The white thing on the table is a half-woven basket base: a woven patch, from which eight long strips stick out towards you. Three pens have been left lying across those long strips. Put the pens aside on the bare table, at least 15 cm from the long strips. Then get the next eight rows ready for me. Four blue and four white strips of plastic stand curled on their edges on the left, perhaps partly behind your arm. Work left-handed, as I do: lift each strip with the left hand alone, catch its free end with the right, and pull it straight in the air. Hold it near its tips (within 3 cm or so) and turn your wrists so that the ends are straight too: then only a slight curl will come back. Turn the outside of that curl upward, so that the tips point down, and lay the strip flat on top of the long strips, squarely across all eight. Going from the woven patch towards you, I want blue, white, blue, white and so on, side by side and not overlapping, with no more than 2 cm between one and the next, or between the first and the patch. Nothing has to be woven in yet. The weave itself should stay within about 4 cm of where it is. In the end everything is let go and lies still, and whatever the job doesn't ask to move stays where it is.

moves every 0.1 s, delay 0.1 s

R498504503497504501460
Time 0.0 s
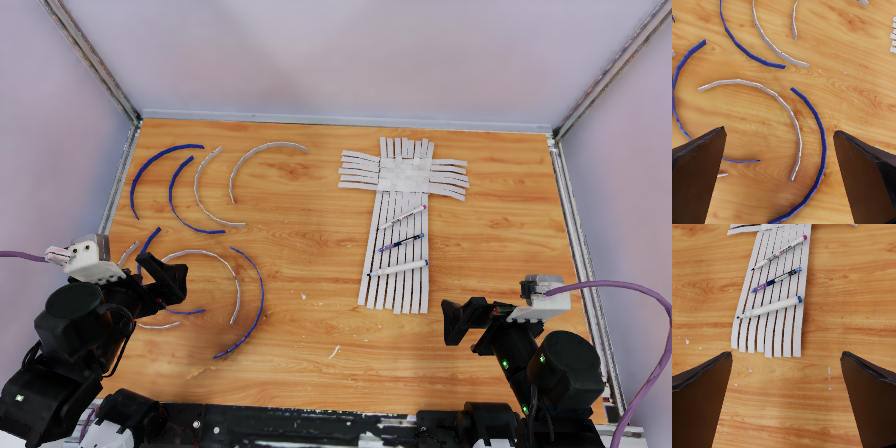C565 R555658289485542589597524505088 L423661305501546589595471514087

R495508507494507503460
R492515512489514505460
R494518517486521506482
R498518521486527506486
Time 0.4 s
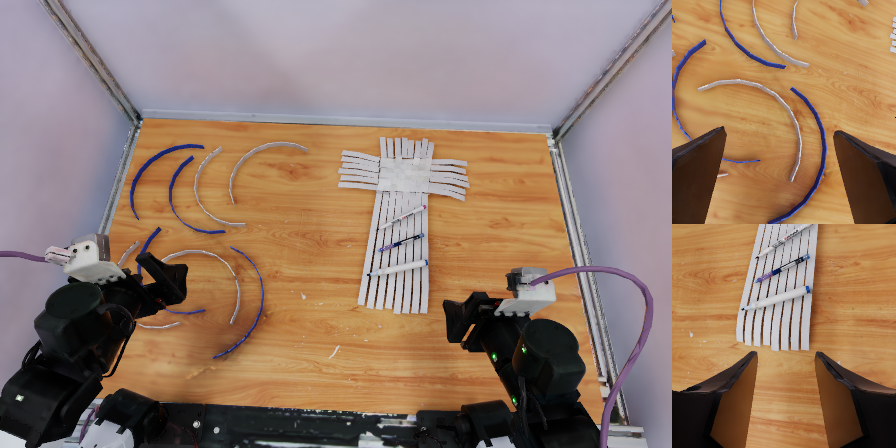C565 R551663290484550585596527502041 L423661305501546589595471514087

R500514523487531507495
R501508524490532507500
R498501525492532508500
R496500525493531508500
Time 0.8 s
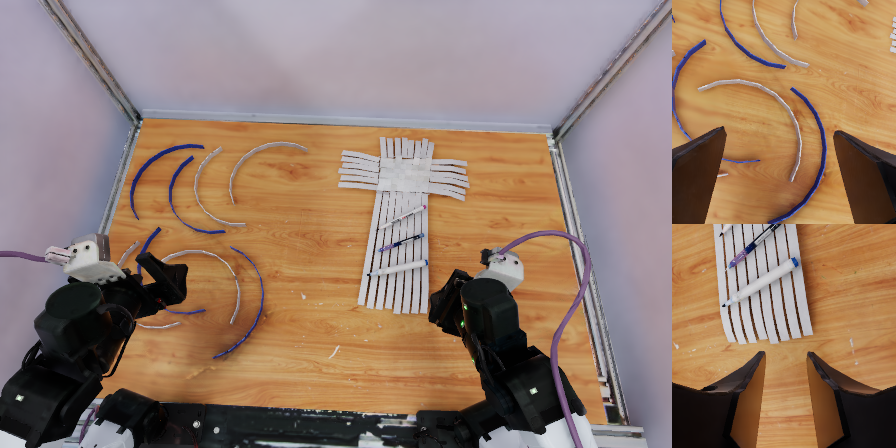C565 R548675296501571571592526472033 L423661305501546589595471514087

R494501524492530508500
R493503522491529508500
R492506521490528508500
R492507520489527507500
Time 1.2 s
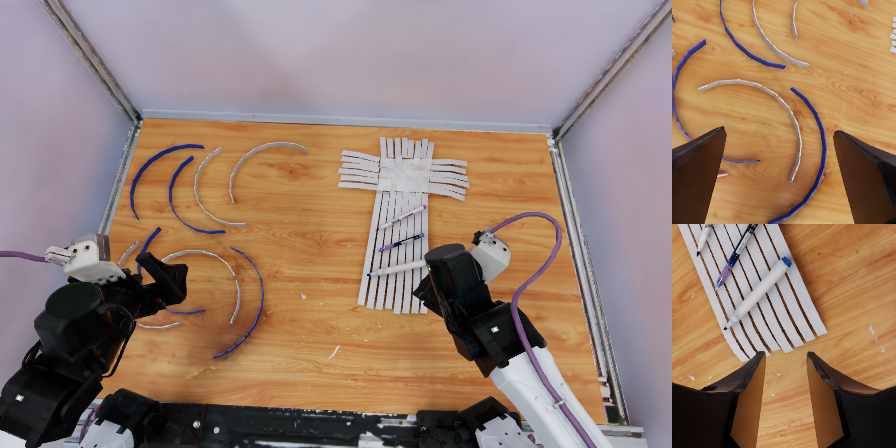C565 R545680303512581558580526446033 L423661305501546589595471514087

R491508519489527507500
R491509519488527507500
R490510518487526507500
R489511516486526507500
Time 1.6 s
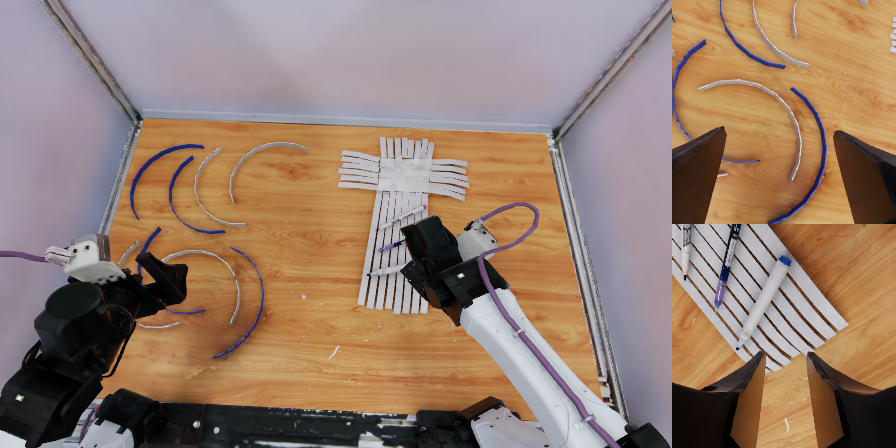C565 R542685309518588544566522428033 L423661305501546589595471514087

R489512515485526508500
R491511513485525507500
R493509510487522506500
R495506507488519505500
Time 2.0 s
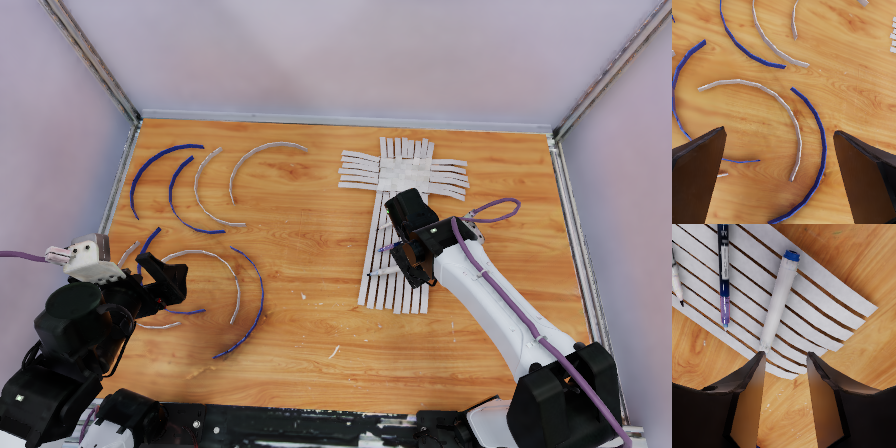C565 R537693316520595524546513412033 L423661305501546589595471514087

R498500502492514504500
R499499501493512503500
R499498501494511502500
R499498503493510502500
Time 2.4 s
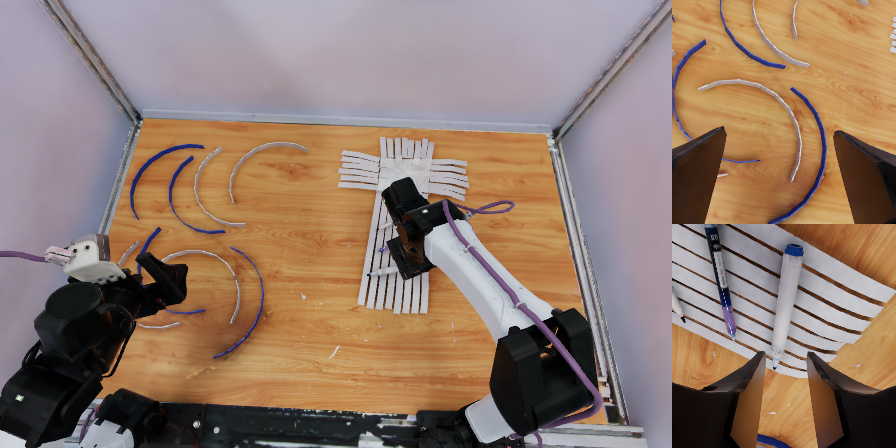C565 R535695317518597516536509407033 L423661305501546589595471514087

R499500503493510502500
R500500502493510501500
R500500502493510501500
R501497501494508501500
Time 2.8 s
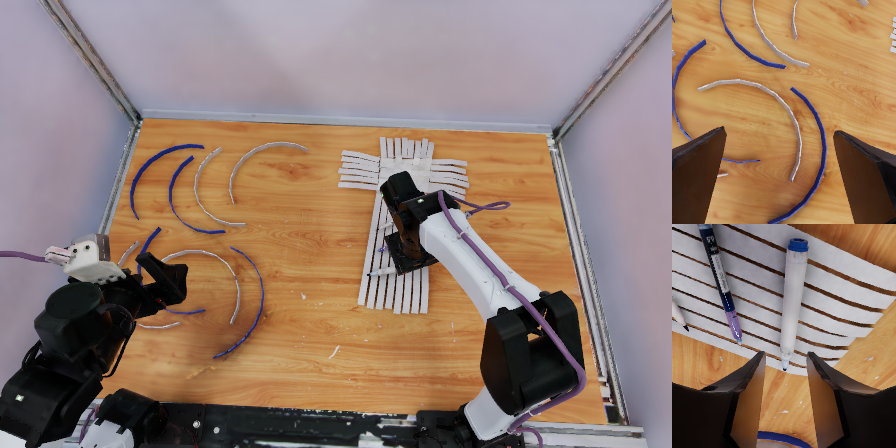C565 R534697319516598510529505405033 L423661305501546589595471514087

R502496499496506500500
R504494497497504499500
R504492497498503499500
R504492497498503499500
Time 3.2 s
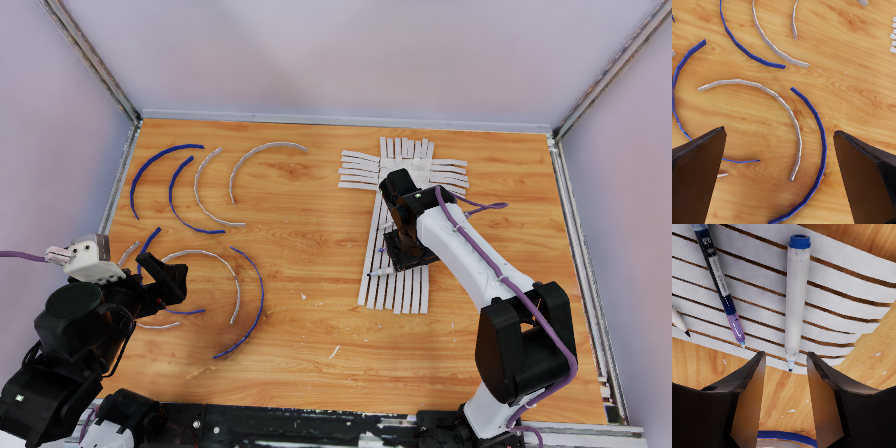C565 R533698320515599507526503403033 L423661305501546589595471514087

R504492498498502499500
R504493498
R504496498
R503499498
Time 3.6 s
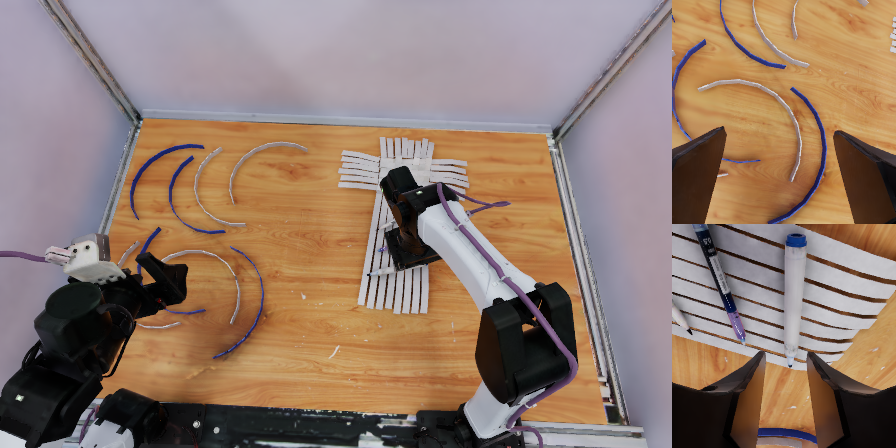C565 R534696320515599506524502403033 L423661305501546589595471514087

R502500499
hold
hold
hold
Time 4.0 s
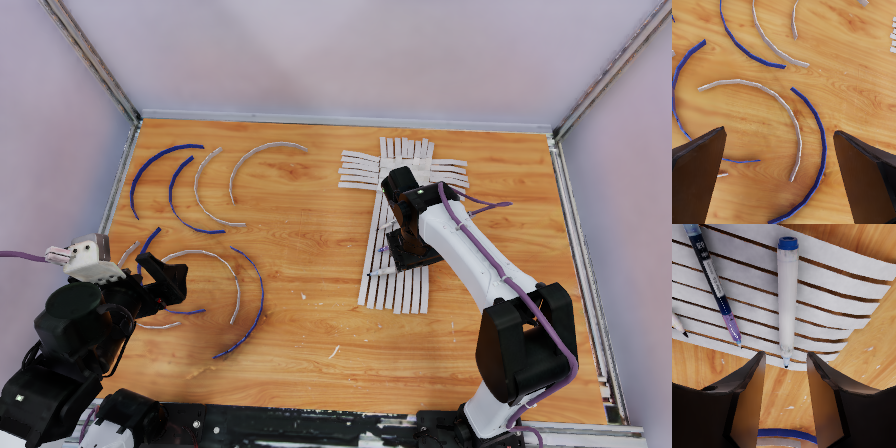C565 R534696319516599504524500403033 L423661305501546589595471514087

R502508502
R503515502
R504520502
R505524499
R505524497499500499500
R504521497
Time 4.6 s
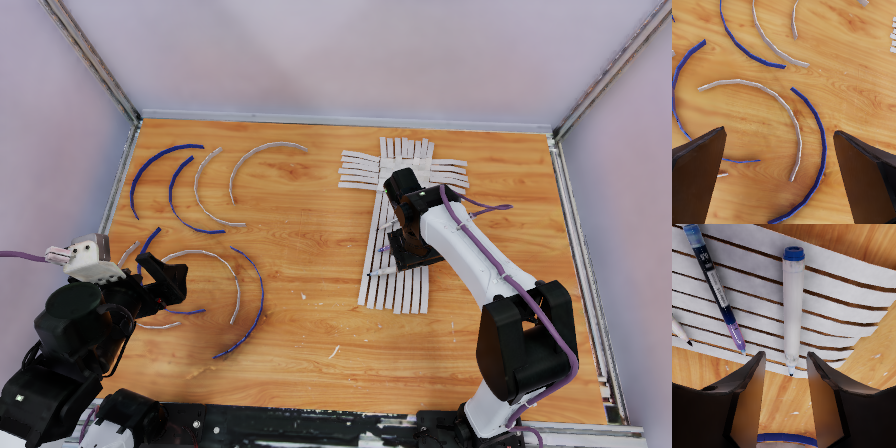C565 R535699320515599505522502402033 L423661305501546589595471514087

R503519498
R503519498
R504519497
R504519496
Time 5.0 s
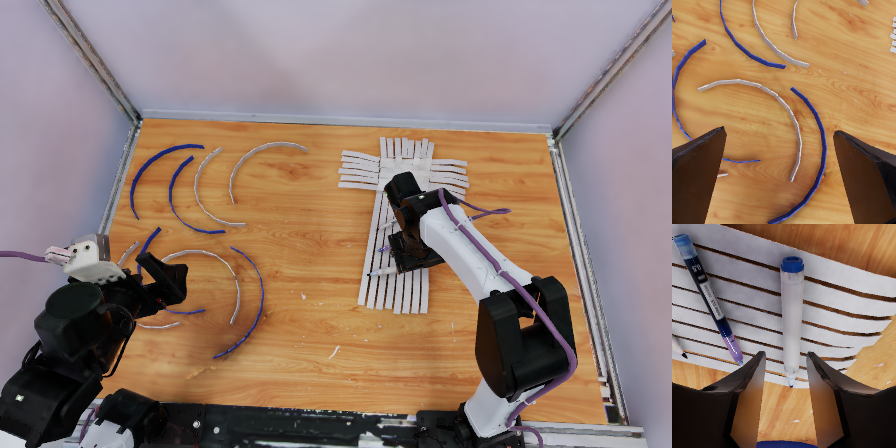C565 R536703320515599505521502402033 L423661305501546589595471514087

R504515496
R503512496
R503510495
R503510494
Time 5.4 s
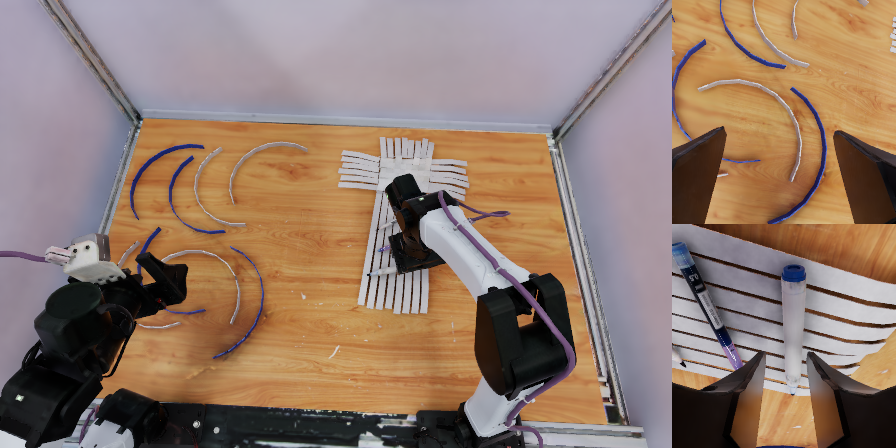C565 R536704321515599505521502402033 L423661305501546589595471514087

R503510494
R502508495
R501505498
R501502499
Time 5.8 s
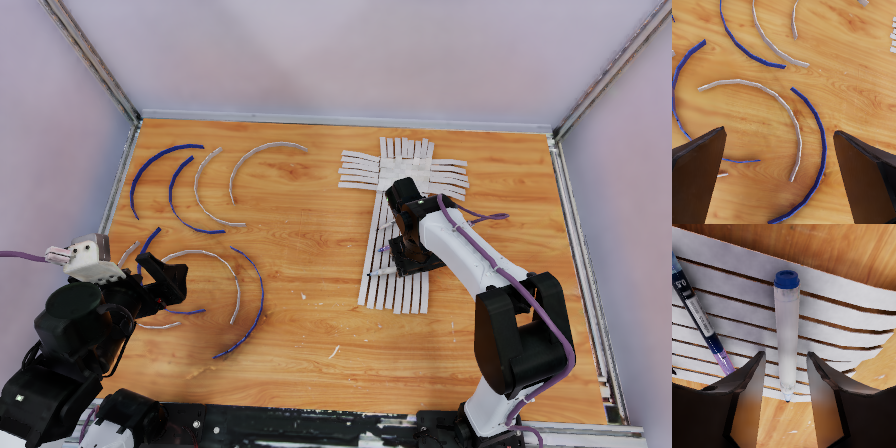C565 R537706319516599504522501402033 L423661305501546589595471514087

hold
hold
hold
R501500500500500500467
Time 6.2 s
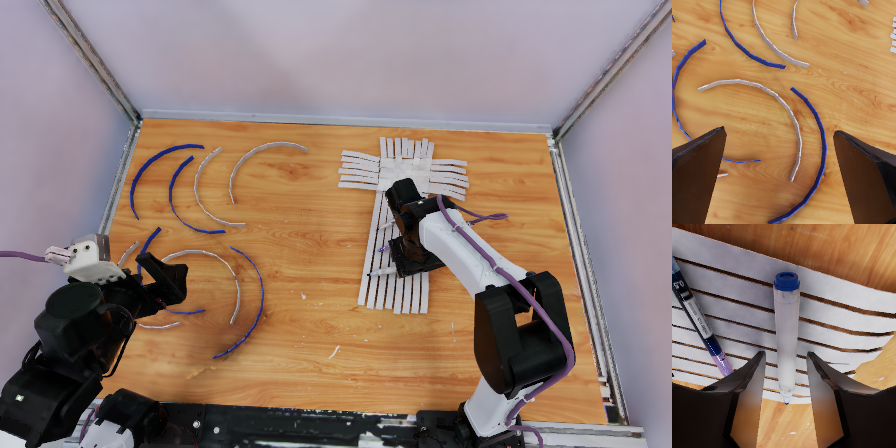C565 R537706319516599504523501403033 L423661305501546589595471514087

R501500500500500500467
R501500500501500500479
R501499500501500500486
R501500500500500500486
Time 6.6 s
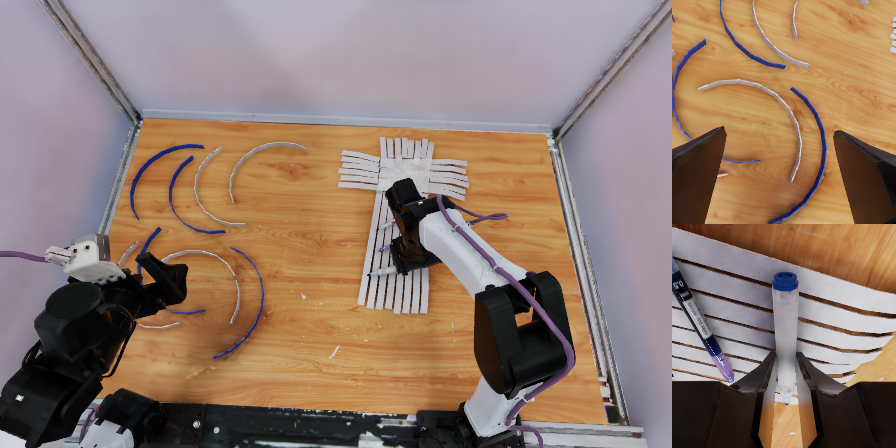C565 R537707319516599504523501403014 L423661305501546589595471514087

R501500500500500500486
R502488499
R503476499
R513468498501495500490
R522460498501490500490
R533462499503484501490
R539467498504480501490
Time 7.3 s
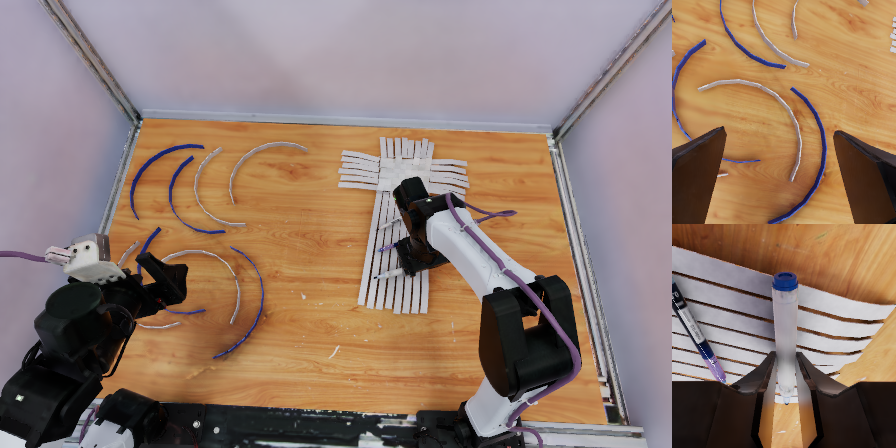C565 R543702317516599502528498404014 L423661305501546589595471514087

R533477498504481501490
R534486493502478500490
R535491493502476500490
R531492496502478501490
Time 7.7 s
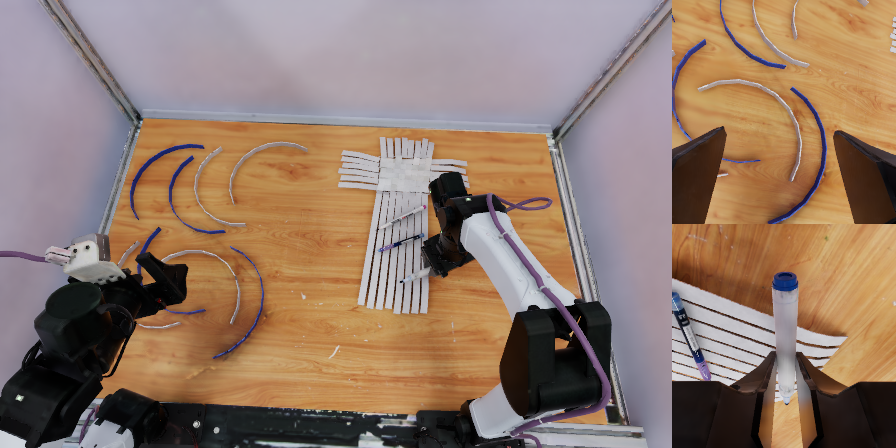C565 R553699315515599504541498409014 L423661305501546589595471514087

R534490498504478501490
R534489500505476502490
R528490500505478503490
R530489501505477503490
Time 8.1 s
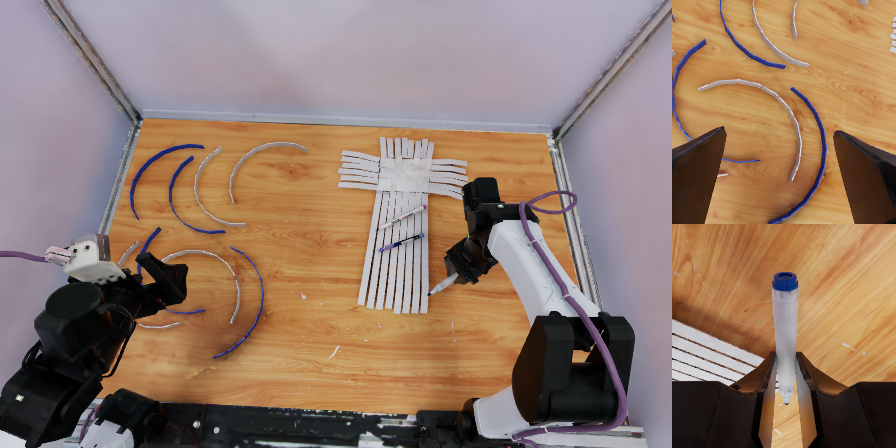C565 R566699311515599505556496417014 L423661305501546589595471514087

R531490502505475503490
R526491502506477503490
R530491501506477503490
R532490502506475503490
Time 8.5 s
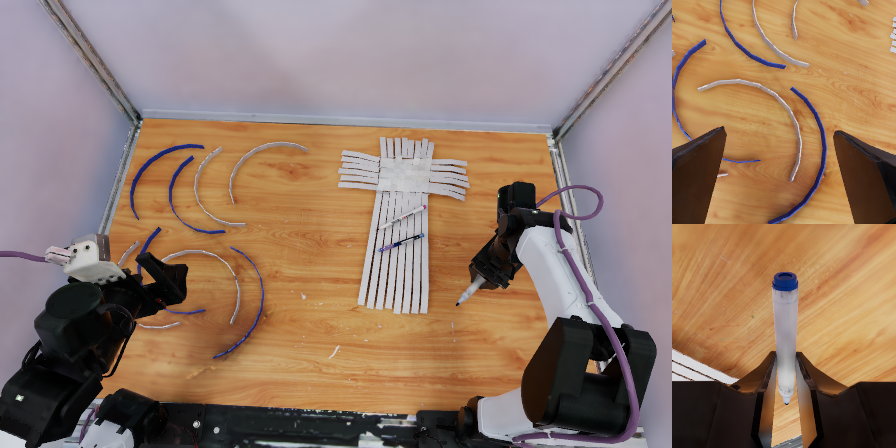C565 R577699308513599506570496428014 L423661305501546589595471514087

R527489504506477503490
R531490504506476503490
R532490505507475503490
R529490507507477503490
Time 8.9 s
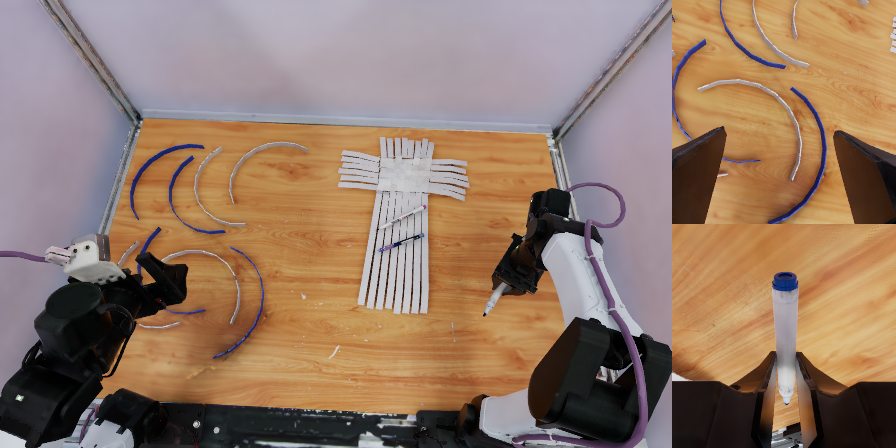C565 R588699305509599508581497442014 L423661305501546589595471514087

R533491507507477502490
R535491509507475502490
R532491512507477502490
R537491513507477502490
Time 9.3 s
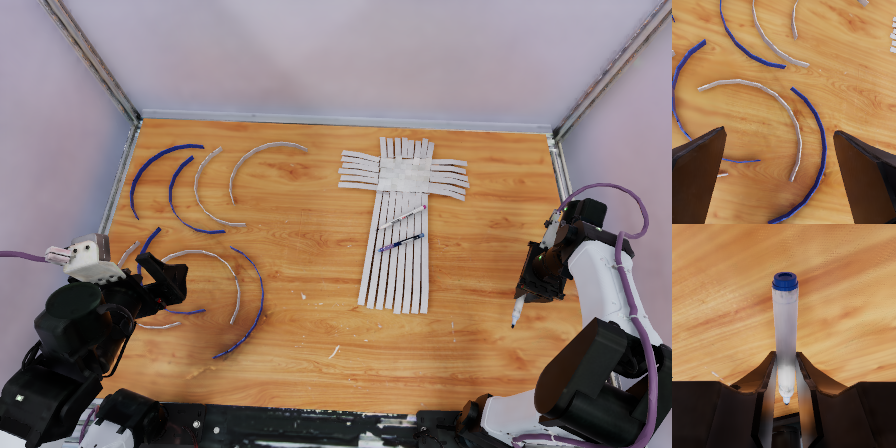C565 R600699300505599509591499459014 L423661305501546589595471514087

R538492512507475502490
R533492512507477502490
R535496510507477502490
R533500509506477502490
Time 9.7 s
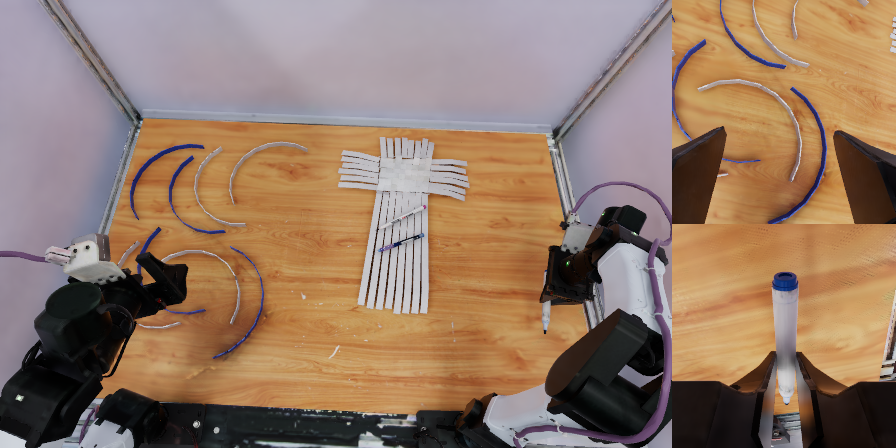C565 R610699299503599511597500474014 L423661305501546589595471514087

R525500511506480502490
R519507513506484502490
R512510515507488502490
R511512518507490501490
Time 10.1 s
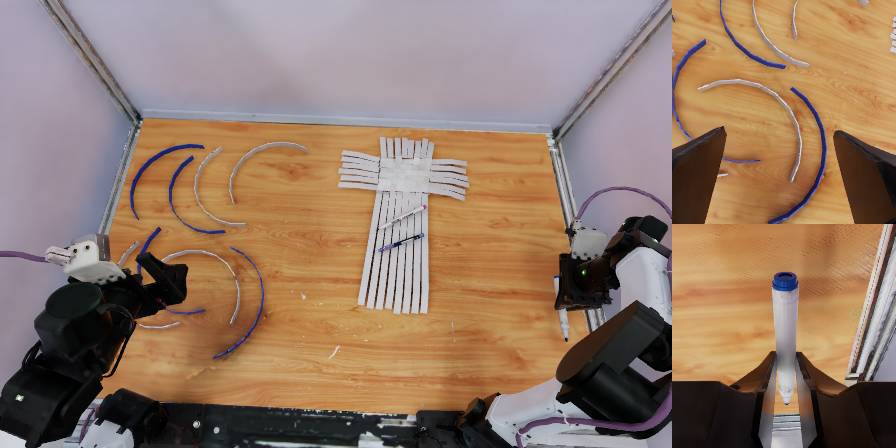C565 R618703296499599510600502491014 L423661305501546589595471514087

R511512517507493501490
R508510516507494501490
R504509515507496501490
R502508514507497501490
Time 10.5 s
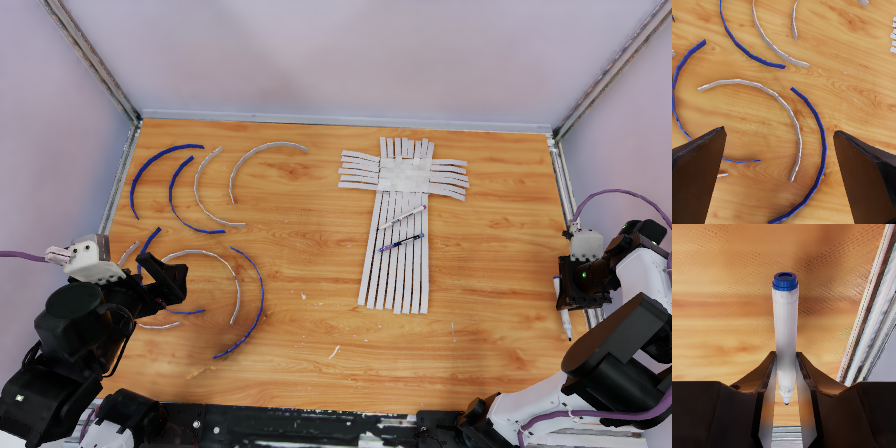C565 R621707297499599511600501495014 L423661305501546589595471514087

R499509513506498502490
R499510512506498503490
R499510512506499503490
R498509511505499503490
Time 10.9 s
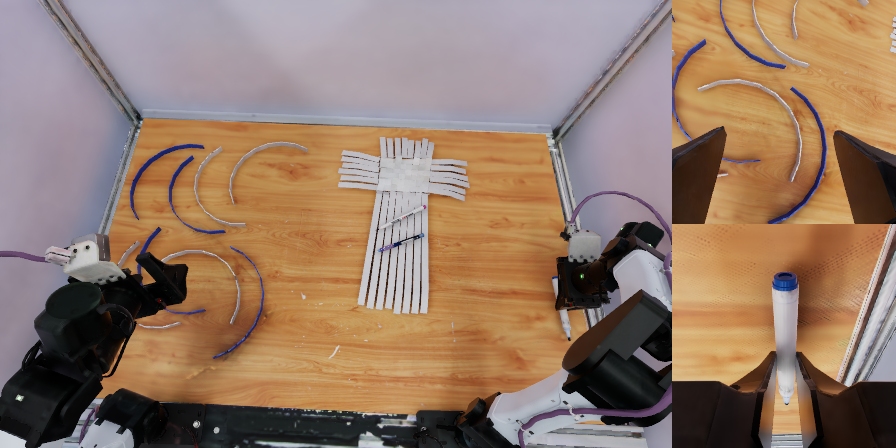C565 R621709297500599512600501497014 L423661305501546589595471514087

R498505512505499502490
R498503512505499502490
R498501512505499502490
R497501511505499502490
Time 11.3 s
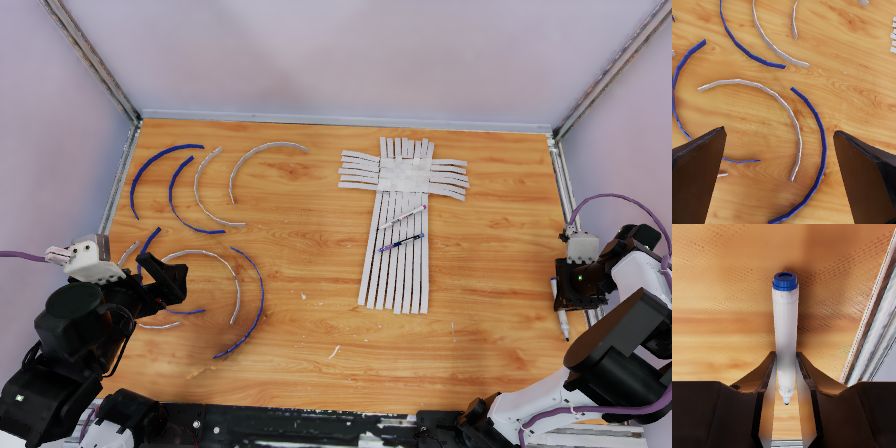C565 R621711298500599512600501497014 L423661305501546589595471514087

R497500511505499503490
R497500511505499503490
R497500510504499502490
R499499508504499501490
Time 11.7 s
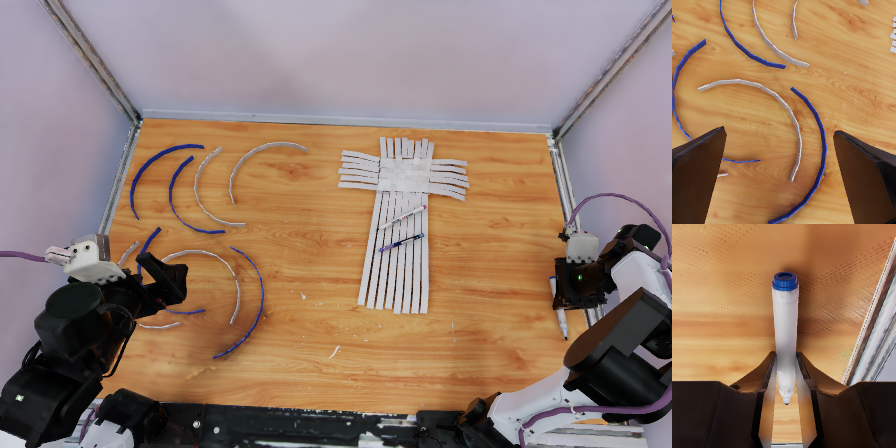C565 R621711298499599514600502497014 L423661305501546589595471514087

R500499506
R500499504
R500499502
hold
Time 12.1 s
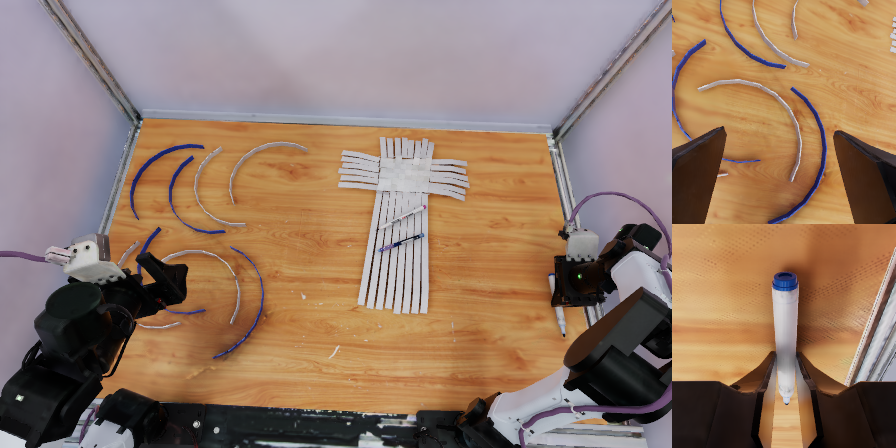C565 R621711300498599517600503497014 L423661305501546589595471514087

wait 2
R500499500499500500518
R500499500499500500518
R501499500499500500517
hold
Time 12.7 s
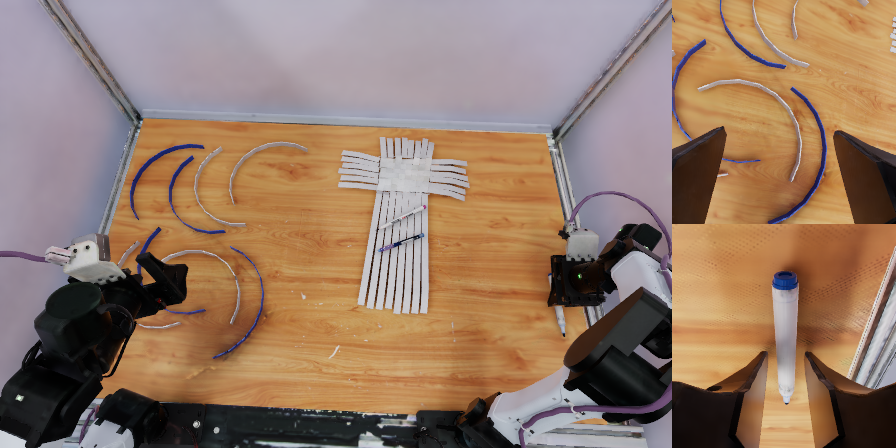C565 R621711300498599517600503498030 L423661305501546589595471514087

hold
hold
hold
R500485500
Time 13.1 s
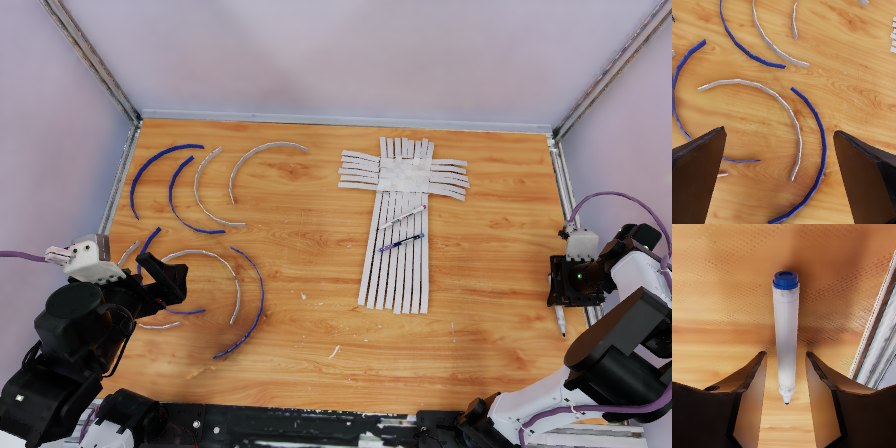C565 R621712300497599517600503498031 L423661305501546589595471514087

R499472500500501500500
R491461503500505499500
R481453505501508499500
R467459509501513499500
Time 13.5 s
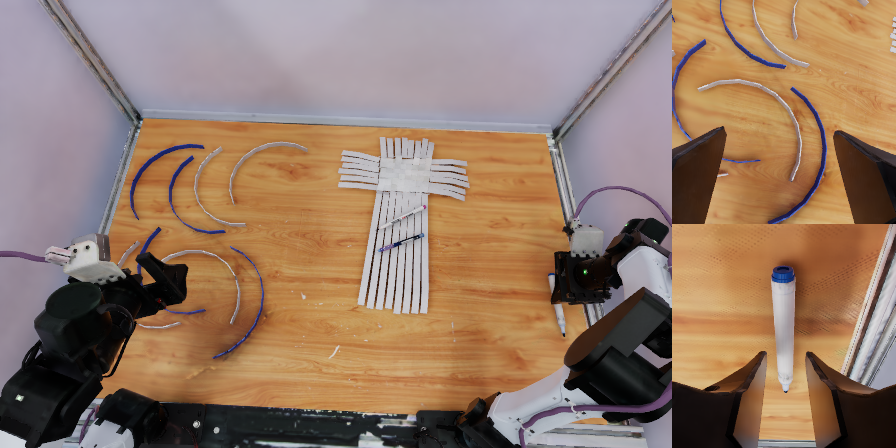C565 R621707301496599515600504496031 L423661305501546589595471514087

R458466512501517498500
R459476512501518498500
R458485511500521499500
R458491509500523499500
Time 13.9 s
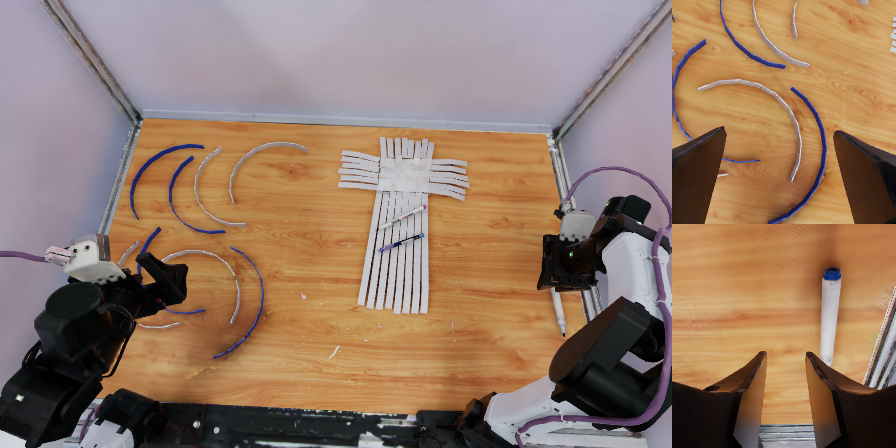C565 R608698307498599516599504485031 L423661305501546589595471514087

R457493508500524499500
R454495507500525498500
R455495508501525498500
R456495508501526498500
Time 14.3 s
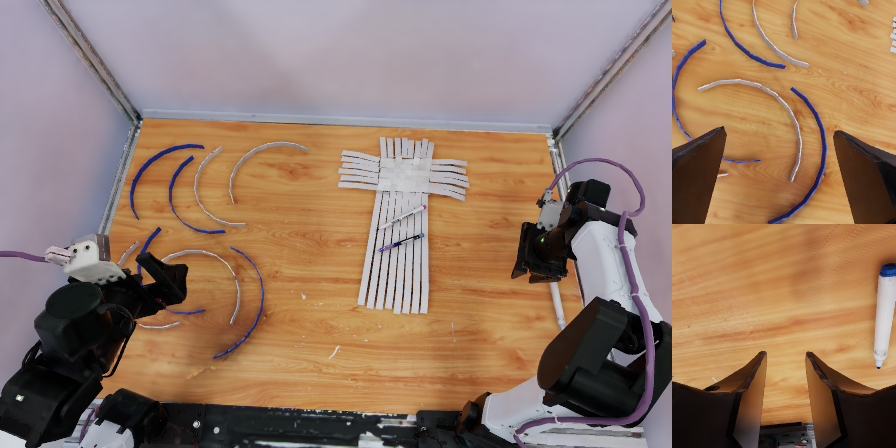C565 R596698312500599515596504471031 L423661305501546589595471514087

R457495509501526498500
R458495509501527497500
R459495509501526497500
R459495511502526497500
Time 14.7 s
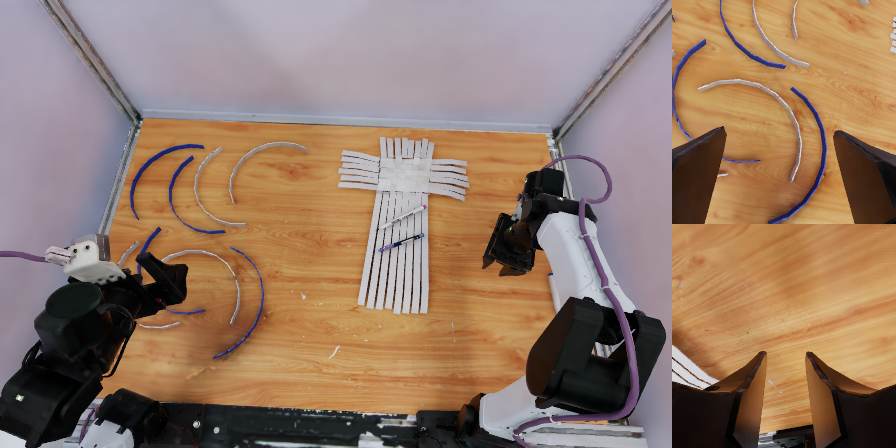C565 R580698317504599513587503452031 L423661305501546589595471514087

R460495513502526497500
R461495516502526497500
R461496517501526497500
R461499516500527497500
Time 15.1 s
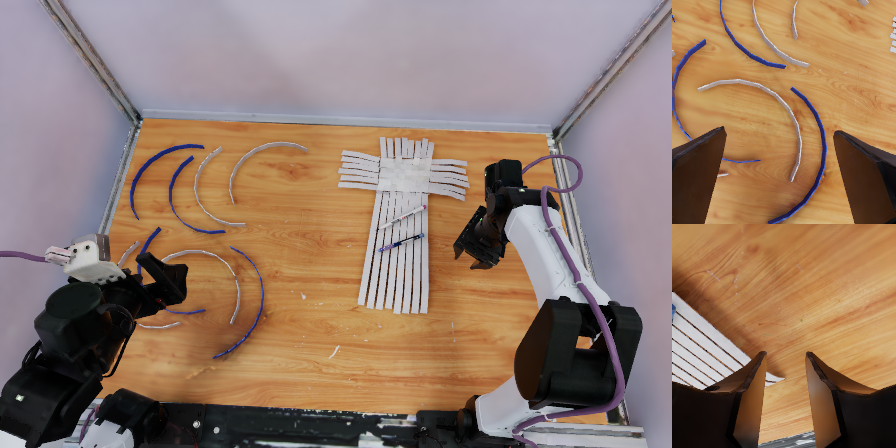C565 R568696321506599513578503438031 L423661305501546589595471514087

R462500513499526497500
R461500513500526497500
R462499513500526497500
R465499512500525497500
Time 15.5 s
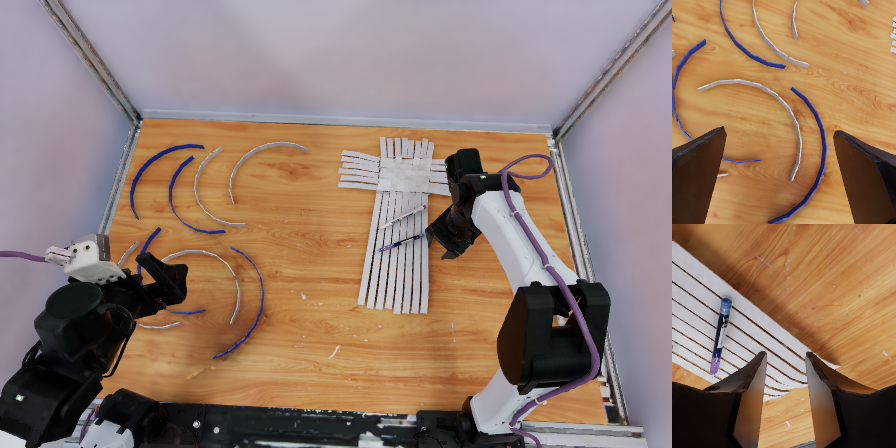C565 R554696327508599511565503424031 L423661305501546589595471514087

R476500508500520496500
R482500505500518496500
R486500504499516496500
R486499505500514496500
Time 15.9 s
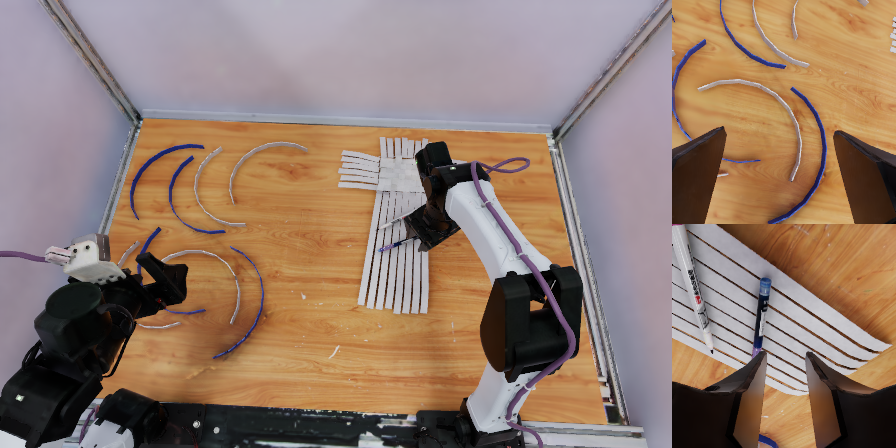C565 R545696331510599510552503415031 L423661305501546589595471514087

R487500504500512496500
R490501502500510496500
R493500502500509496500
R495500502500508496500
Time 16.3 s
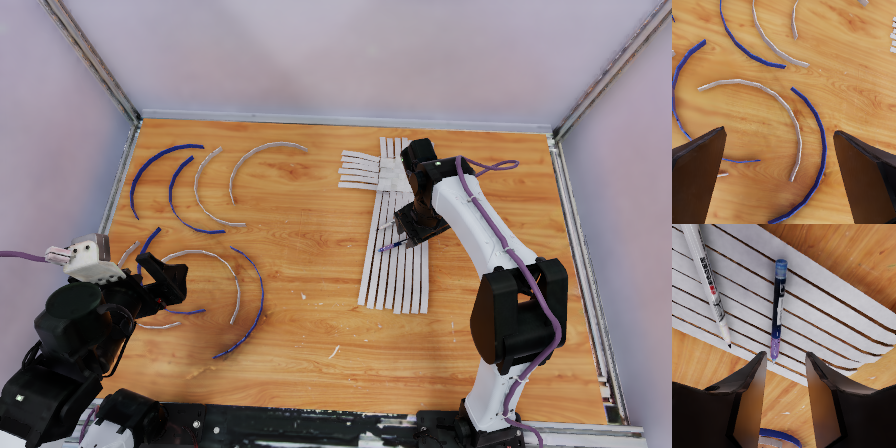C565 R539696333511599508543503410031 L423661305501546589595471514087

R496500502500507496500
R495501501500507495500
R496501501500506495500
R498501500500505496500
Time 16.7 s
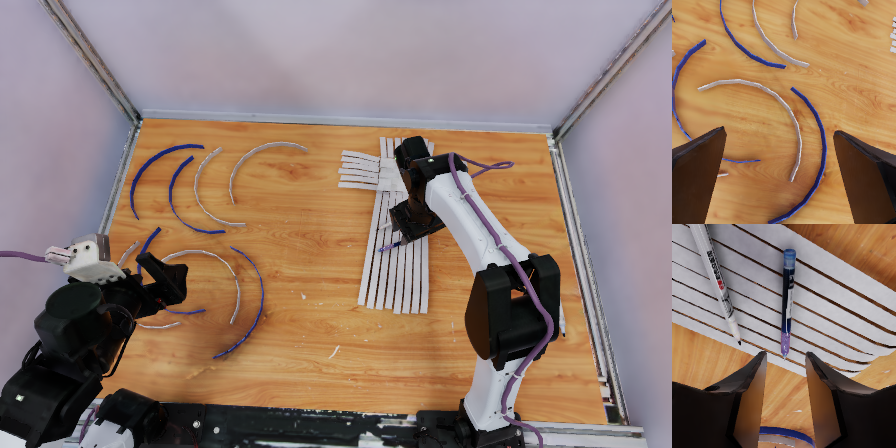C565 R537696334511599508539503408031 L423661305501546589595471514087

R501501499500504496500
R504500498500503496500
R504500499500502496500
R504500499500502496500
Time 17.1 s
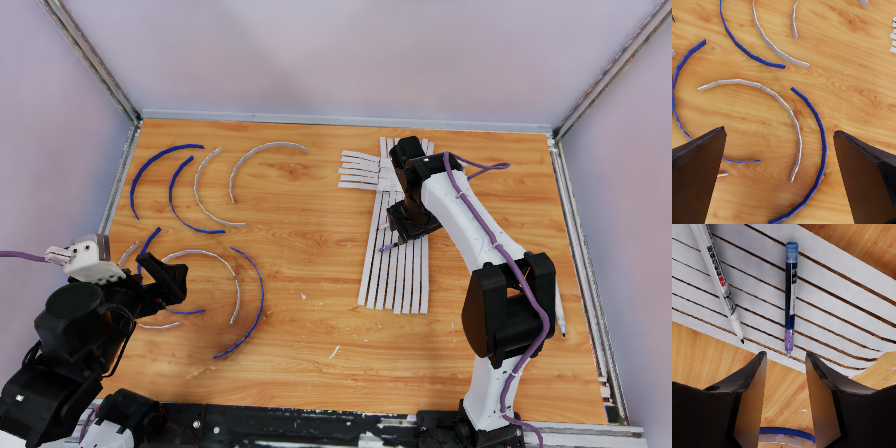C565 R536696334512599507537503407031 L423661305501546589595471514087

R504500499500502496500
R503500499500501496500
R502500499
hold
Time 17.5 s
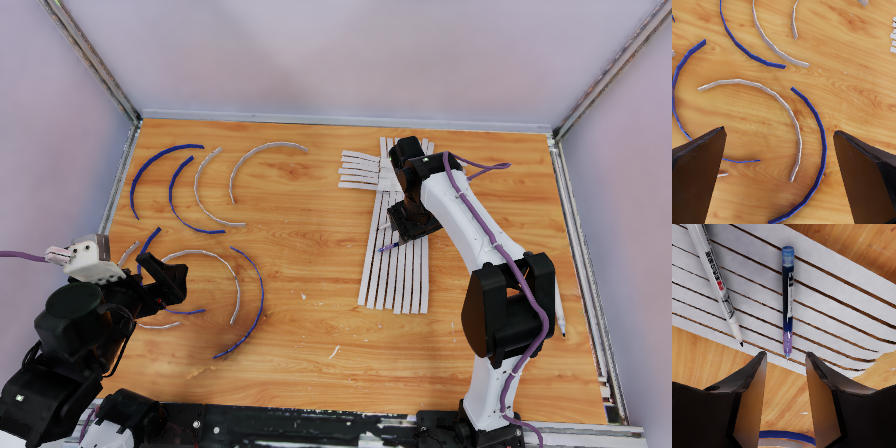C565 R536696334515599507536501407031 L423661305501546589595471514087

hold
hold
hold
hold
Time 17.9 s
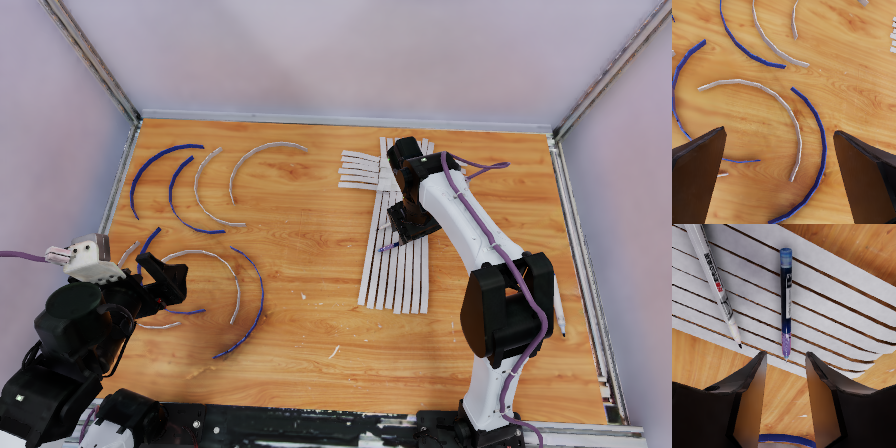C565 R537696334516598507536501407031 L423661305501546589595471514087

hold
R501509500
R502516500
R503521500
R504524499
R504523498
R504520499
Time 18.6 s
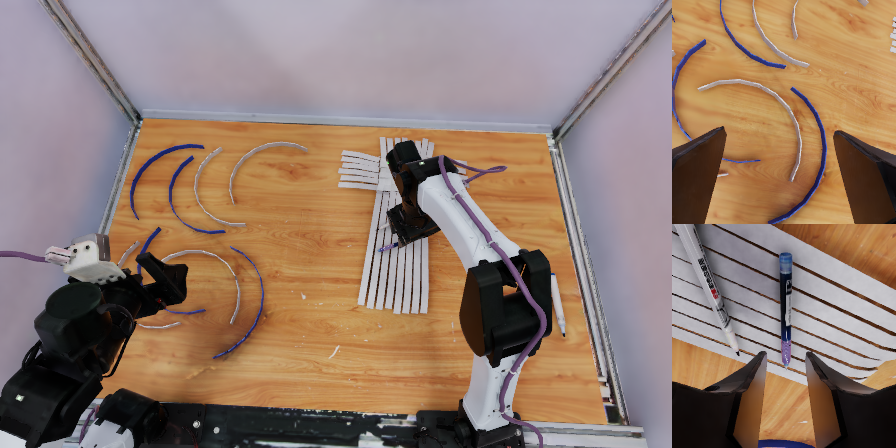C565 R537700334516598507536501407031 L423661305501546589595471514087

R504518499
R505517499
R505517498
R505517497
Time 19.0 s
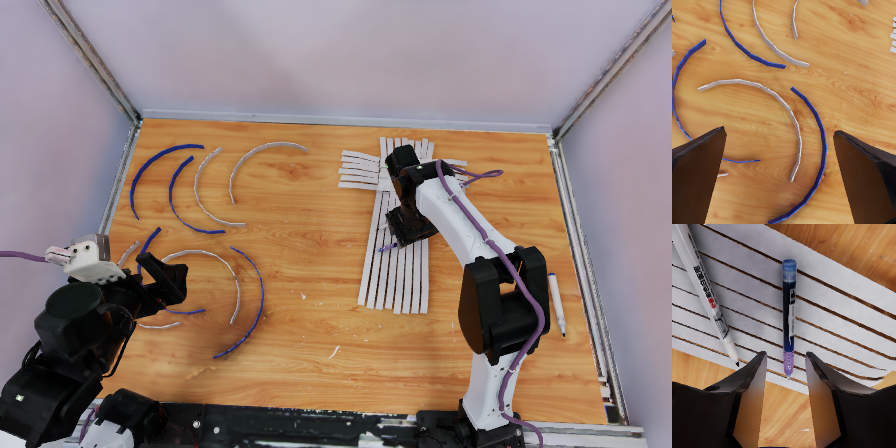C565 R537703335516598507536501407031 L423661305501546589595471514087

R505513497
R505511497
R505509497
R505508496
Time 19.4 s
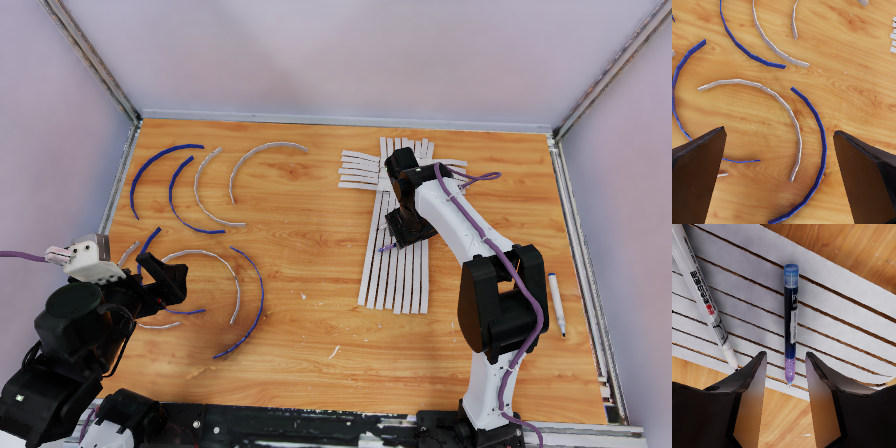C565 R536705335516598508536502407031 L423661305501546589595471514087

R505508495
R505508495
R505507496
R504503499
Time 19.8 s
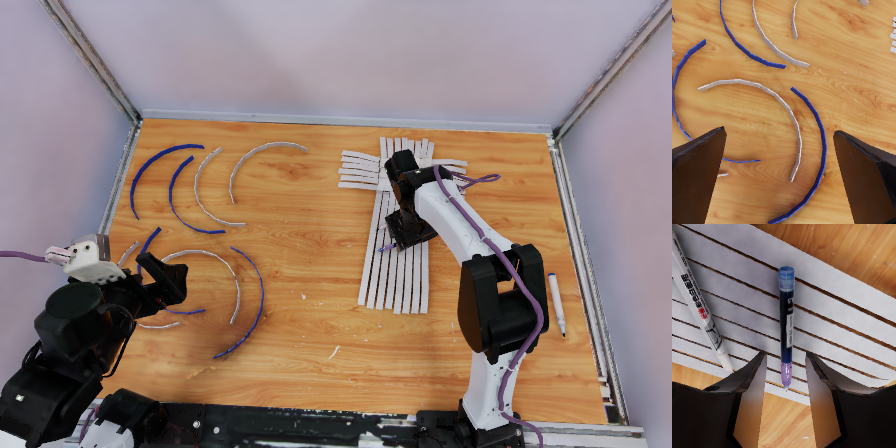C565 R537706334516599506536500407031 L423661305501546589595471514087

R502501501
hold
hold
hold
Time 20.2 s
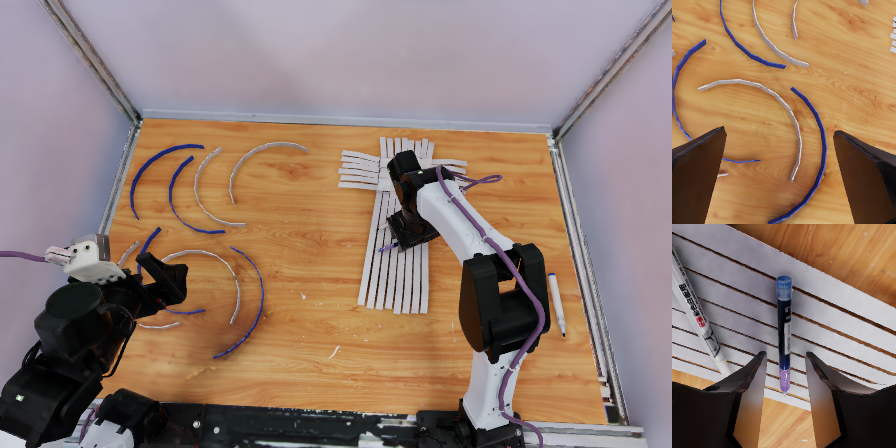C565 R538707334516598507536501407031 L423661305501546589595471514087

hold
R499500499499500501469
R499500499499500501469
R499500499499500501479
R499500499499500501491
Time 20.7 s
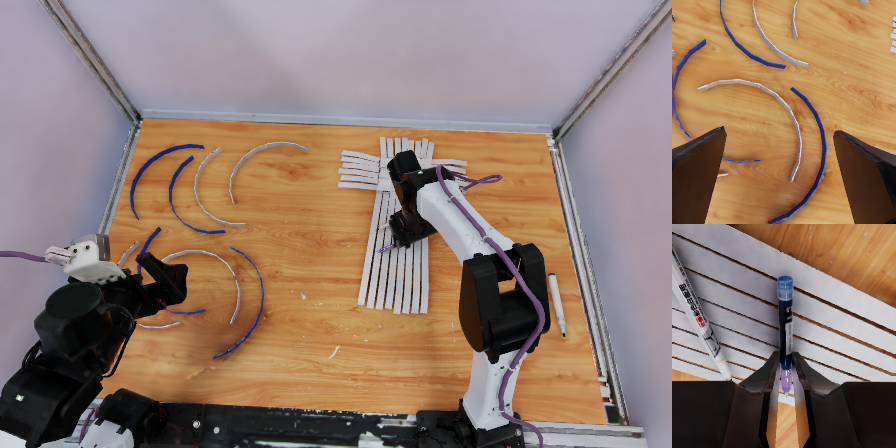C565 R538707334516598507536501407009 L423661305501546589595471514087

R499500499500500501491
R499500500500500501491
R500488500
R502477499
R512468498500495500491
R521460499501490501491
R533464499503485501491
